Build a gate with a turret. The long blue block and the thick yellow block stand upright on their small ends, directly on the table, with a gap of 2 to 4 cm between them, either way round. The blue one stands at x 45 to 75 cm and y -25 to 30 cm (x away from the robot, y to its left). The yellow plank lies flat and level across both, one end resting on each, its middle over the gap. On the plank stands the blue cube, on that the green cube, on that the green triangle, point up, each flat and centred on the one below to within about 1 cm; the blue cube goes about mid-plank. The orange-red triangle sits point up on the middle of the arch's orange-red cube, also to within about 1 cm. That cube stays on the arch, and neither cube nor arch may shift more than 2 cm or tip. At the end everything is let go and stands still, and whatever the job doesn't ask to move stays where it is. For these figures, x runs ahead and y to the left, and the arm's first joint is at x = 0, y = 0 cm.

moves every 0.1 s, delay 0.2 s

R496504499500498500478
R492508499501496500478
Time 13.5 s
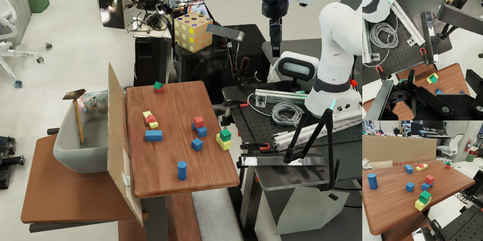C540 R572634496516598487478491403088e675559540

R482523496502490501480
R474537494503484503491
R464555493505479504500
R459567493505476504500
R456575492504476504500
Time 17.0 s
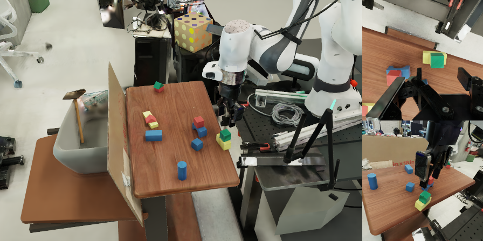C540 R538696489499600500546501411065e618554528

R497542496
R496535497
R499524498
R501515499
R501508499
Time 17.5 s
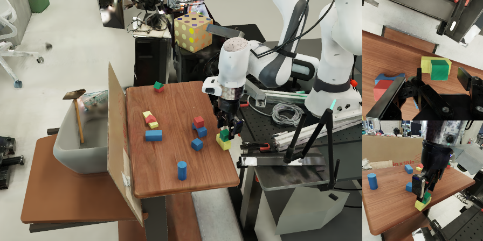C540 R538710489499600500548500412065e605558526

R501505499
R500504499
R501504499
R501504499501502499460
R501504499501502499460
R501504499501502499460
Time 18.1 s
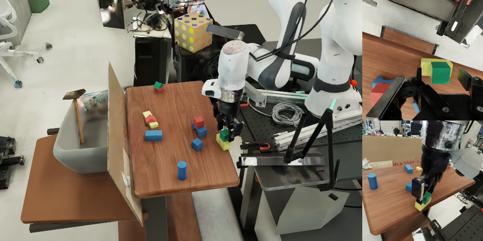C540 R538712489500600500548500412064e603559526

R500504499500501499460
R500503499500500500460
R499502499500500500468
R500502499500500500470
R500502499500500500470
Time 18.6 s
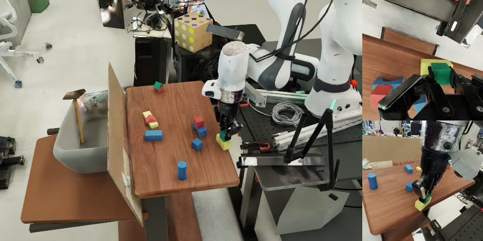C540 R538712488500600500546500411029e603559525

R500502500500500500470
R501502500
R501502500
R501502500
R501502500
R501502500
R501502500
R501502500
hold
R501502500
R501502500
R501502500
R501502500
R502495501
R504489502
R502472509
R499456516
R488446534500498499490
R477442549499497499490
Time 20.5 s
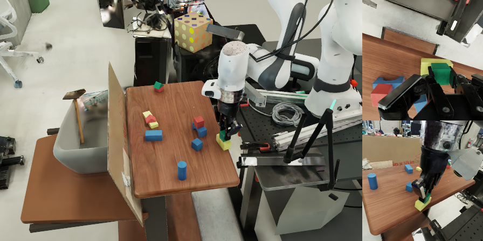C540 R538712488499600501546501411029e603559525

R470458562499488499490
R467476567498479498490
R471497564498470498490
R474510558499464499490
R478521548499462499490
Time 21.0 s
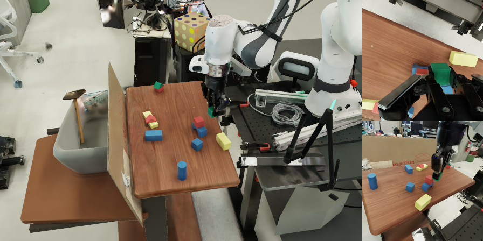C540 R527698508499600501556502417029e611556531

R479527541499461499490
R481529532499464500490
R483529527499468500490
R486526520499473501490
R489522515499478501490
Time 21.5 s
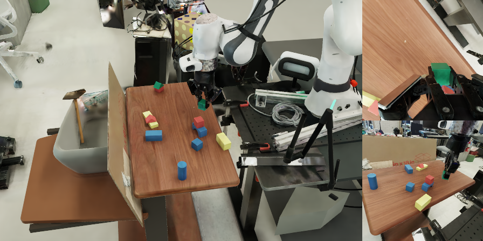C540 R520707525501600501586500450029e601560536

R491517510499483501490
R493512508499486501490
R494508505499490502490
R495505504499494502490
R498501502499497502490
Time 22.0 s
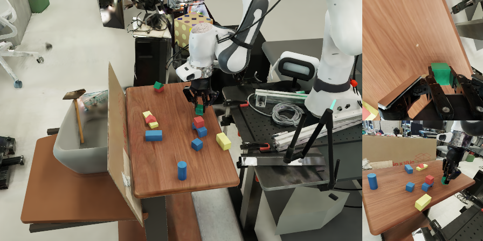C540 R518717530501600501595499470029e593565538

R501497501
R500494501
R500493501
R500493502
R500493502
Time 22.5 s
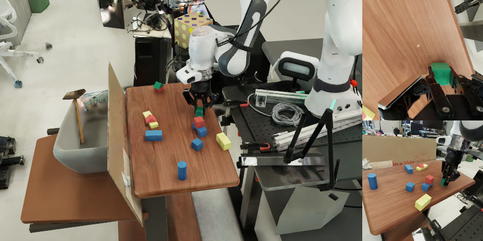C540 R518719530501600501596499472029e591566538

R500493502
R501493502
R501497501
R501501501
R501503500
R501504499
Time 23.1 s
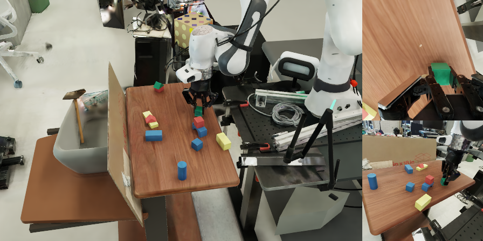C540 R517719530500600501596501473029e591566539

R502503499
R503503499
R503502499
R502502499
hold
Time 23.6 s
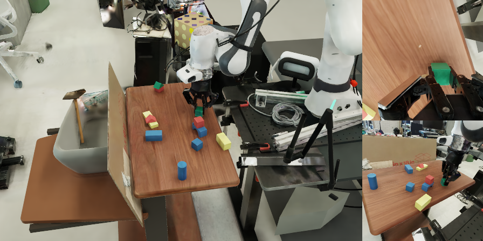C540 R517719530499600501596501474029e591566539

hold
hold
R500502500499500499536
R500503500499500499536
R500503500499500499536
R500503500500500499528
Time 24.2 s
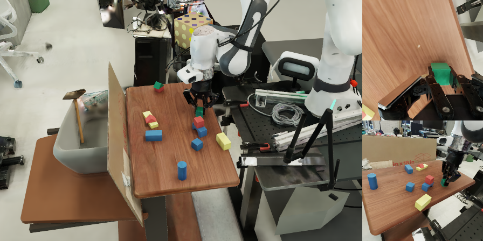C540 R518719530499600500597501474033e591566539

R501500499500500499518
R501498499500500499508
R503491499
R505484498
R508471497499499499500
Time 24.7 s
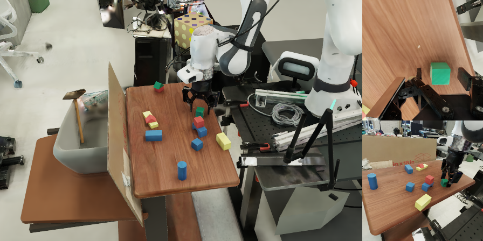C540 R518720530499600500597501474066e591566539

R511460496499498500500
R517449486495492500484
R523443475491486501484
R527450463487480501487
R529460456484477501500
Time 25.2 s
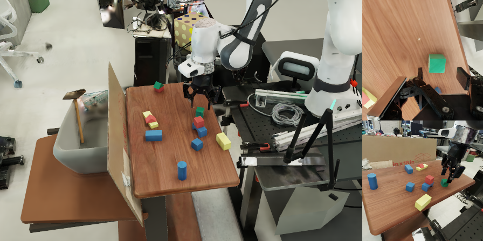C540 R518711527498600497598501479057e597562539

R529477450481475499500
R527491446479473498500
R523505445477472496500
R520514444475472495500
R515519452478476494500
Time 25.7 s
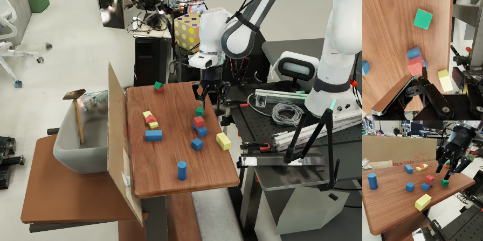C540 R527700510502597475599500511049e608556536

R510521459480480494500
R505518473487488496500
R502513484492493497500
R500505489495497498500
R498499491496499499500
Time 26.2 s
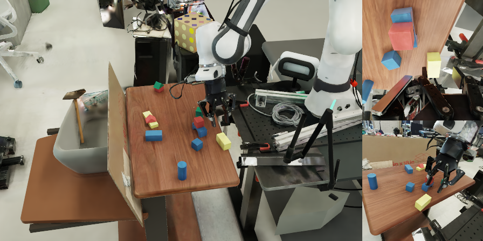C540 R535708497517590460593500537049e600560538

R496497493497500499500
R496496493497501499500
R497496493497501499500
R497496493497501499500
R498497494497500499500
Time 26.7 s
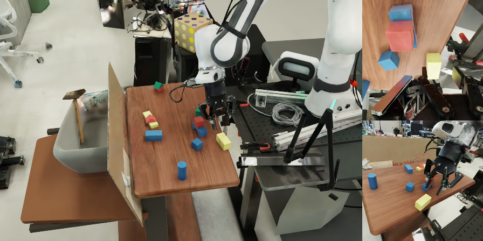C540 R535709496518589459592500539049e598561539

R498498495
R499499497
hold
hold
hold
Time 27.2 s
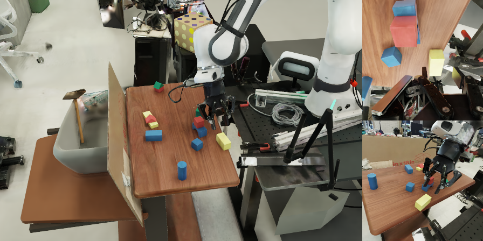C540 R535708495518588457592500539049e598561539

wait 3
R500506499
R499513496
R500523492
R500532488500499501500
R500534487
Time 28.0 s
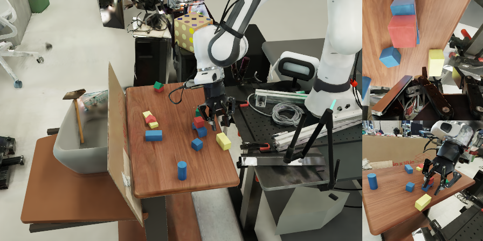C540 R535709494519588456592500539049e597562539

R500531486
R501522490
R501513495
R500506498
R499502499502501502500
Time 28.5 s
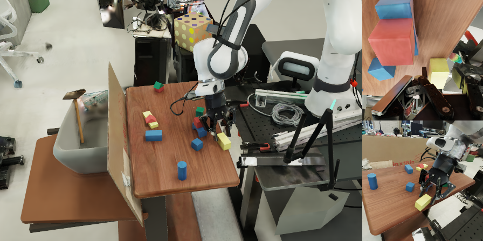C540 R537719491521587455592499540049e589567541

R498501499502501502500
R498501499503500502500
R498501499503500502500
R499501499503500502500
hold
hold
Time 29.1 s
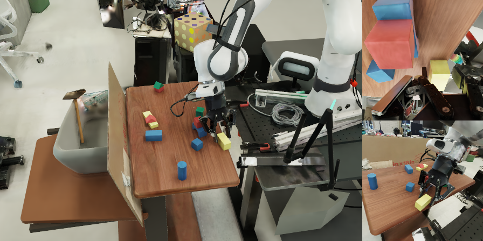C540 R537720491520587455592500540049e588568541

R502501502502501500460
R502500503501501500460
R502500504501501500460
R502499503501500500464
R502499502500500500471
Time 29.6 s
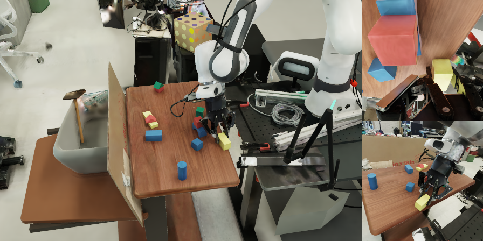C540 R536720490519588457592500540036e588568540

R501499502500500500471
R501499502500500500471
R501499502
hold
hold
hold
